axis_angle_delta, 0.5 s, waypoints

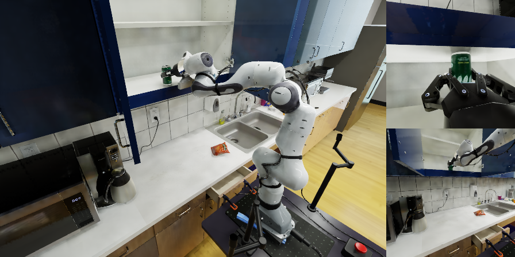R 723 124 699, 92 12 -38, -13 99 0, 59. Camera -247 695 994, 67 -54 -52, -63 -78 0

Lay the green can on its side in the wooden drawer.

position: 0.0 0.2 0.1; rotation: 0.62 -0.07 0.78 0.3; gripper: 1.8
